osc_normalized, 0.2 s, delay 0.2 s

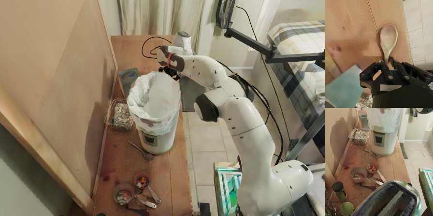R 349 -748 22, 25 -7 -97, -93 27 -25, 26. Camera 337 303 941, 2 -67 -74, -100 -3 0

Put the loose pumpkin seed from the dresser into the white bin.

[0.080, 0.124, 0.260, 0.013, 0.055, -0.158, 0.42]
